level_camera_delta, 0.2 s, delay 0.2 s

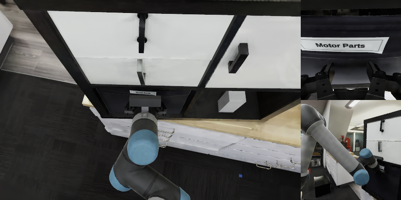R -9 777 275, 1 72 69, 100 0 -2, 51. Camera 1051, 1 94 34, 100 -1 0

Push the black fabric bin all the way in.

R500462451500500500522
